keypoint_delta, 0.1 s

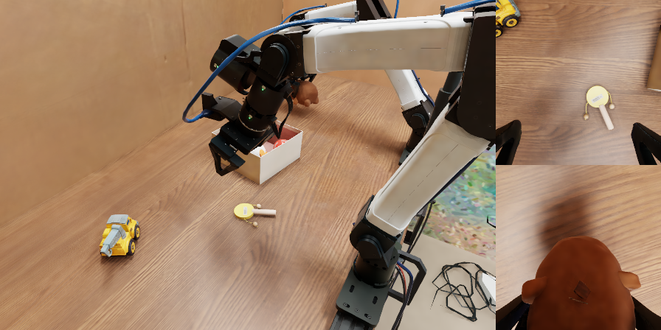R 193 457 1116, 12 98 13, 74 -18 65, 61. L -26 350 513, -34 91 22, 52 0 85, 91. Camera 541, 0 58 81, 100 0 0

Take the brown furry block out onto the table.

R503502494527493529457507486 L500500500502500504498500496
